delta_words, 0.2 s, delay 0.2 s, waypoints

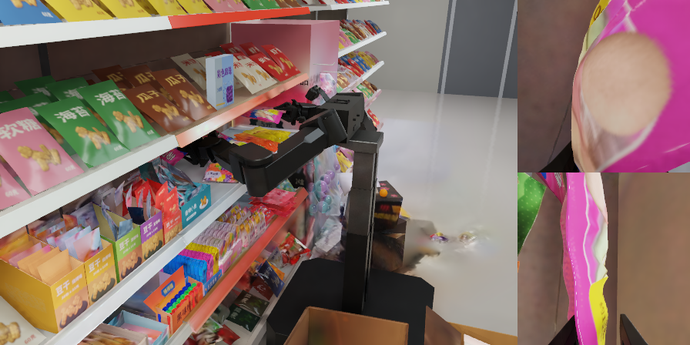R 73 471 2064, -95 -11 -30, 14 -98 -11, 26. L -273 518 1635, -84 20 50, 36 90 24, 30. Camera 644, 0 34 94, 100 0 0

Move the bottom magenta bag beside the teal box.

R right 0 tipaway 0 close 26 L right 17 up 13 near 6 tipaway 14 ccw 8 tipright 4 close 30
